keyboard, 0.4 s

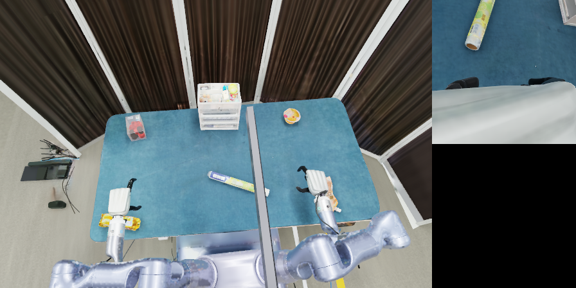R 353 1097 377, -53 78 35, 9 -35 93, 64, tips -5 84 127, -14 137 140, -22 84 85, -38 77 76, -54 79 68. L -348 1059 303, 38 78 50, -15 -48 86, 103, tips -5 65 140, 3 155 141, 19 82 84, 32 76 70, 49 80 63. Camera 1256, -1 89 45, 100 1 0

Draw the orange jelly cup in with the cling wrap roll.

R> a37 f23 s8 k6 e4 j7
